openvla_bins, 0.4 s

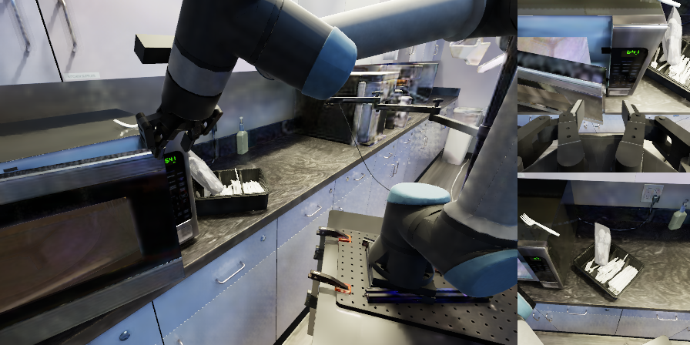R -150 -46 441, -45 52 73, 69 -31 65, 45. Camera 493, -2 -91 -41

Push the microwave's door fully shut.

114 140 133 115 133 117 28
